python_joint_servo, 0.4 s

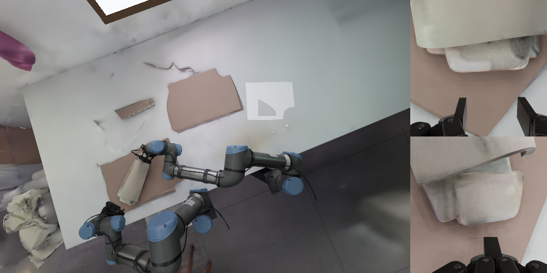R joints -29 -157 -38 -46 100 -66, 557 516 47, 8 49 -87, 77 52 37, 0. L joints -13 -108 -106 -56 90 125, 254 809 97, 0 0 -100, -75 -66 0, 48. Camera 409 122 1238, 8 -3 -100, -37 -93 0
right.servo_j([-0.506, -2.747, -0.672, -0.796, 1.746, -1.148])
right.gripper.move(0.000)
left.servo_j([-0.229, -1.877, -1.856, -0.979, 1.572, 2.179])
left.gripper.move(0.048)

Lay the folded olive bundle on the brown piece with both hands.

right.servo_j([-0.505, -2.755, -0.667, -0.792, 1.746, -1.146])
left.servo_j([-0.231, -1.884, -1.863, -0.967, 1.573, 2.178])
